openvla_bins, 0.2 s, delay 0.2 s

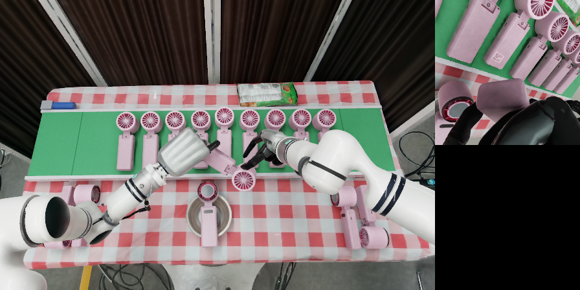R 69 41 713, -90 27 35, 18 -51 84, 43, tips -30 95 116, -47 129 134, -42 84 79, -49 82 58, -69 84 49. L -30 19 739, 54 20 82, 71 -63 -32, 48, tips 17 93 120, 37 131 140, 40 86 94, 46 86 65, 62 90 52. Camera 889, 0 -37 -93

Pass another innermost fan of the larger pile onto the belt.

127 129 128 128 128 128 122 128 128 128 128 128 128 128 128 128 128 128 128 128 128 128 89 117 135 117 120 75 64 128 128 128 128 128 128 128 128 128 128 128 128 128 128 128
